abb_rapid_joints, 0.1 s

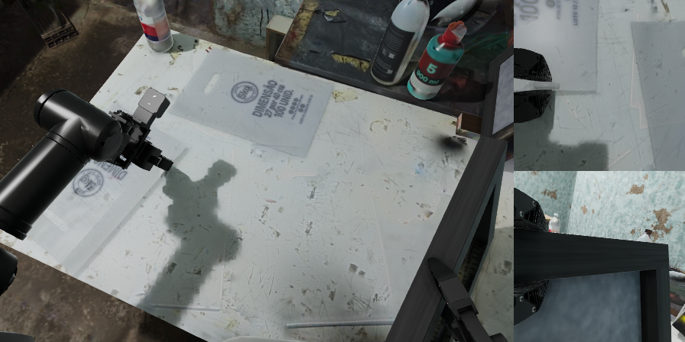R joints 55 -48 -16 -151 -111 0 -13, 353 -167 279, 82 49 -30, -11 -39 -91, 56. L joints -30 51 -26 -83 47 70 -8, 497 422 29, 35 -8 -93, -25 -97 -1, 9. Camera 140 49 867, 44 15 -89, 33 -94 0
T_ROB_R: MoveAbsJ [55.5,-48.0,-16.0,-151.5,-110.7,-0.5,-13.0], vmax, fine, tool0;
T_ROB_R: g_MoveTo 56.0;
T_ROB_L: MoveAbsJ [-30.3,51.5,-26.0,-82.8,47.2,69.9,-8.2], vmax, fine, tool0;
T_ROB_L: g_MoveTo 8.8;

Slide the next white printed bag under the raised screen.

T_ROB_R: g_MoveTo 15.1;
T_ROB_L: MoveAbsJ [-26.8,55.2,-28.2,-91.1,47.4,68.7,-10.8], vmax, fine, tool0;
T_ROB_L: g_MoveTo 0.0;
